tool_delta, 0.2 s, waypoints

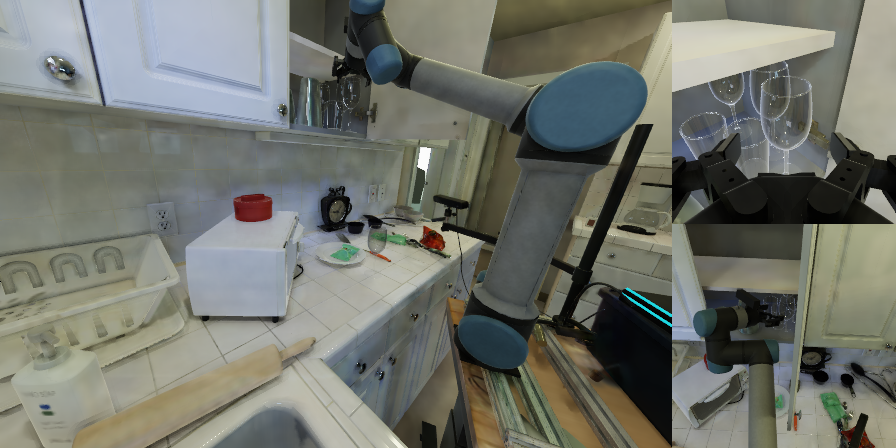R 46 -220 892, -2 34 94, 100 0 2, 83. Camera 429, 2 31 95, 100 -6 0

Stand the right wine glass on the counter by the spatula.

R502500513500500500501
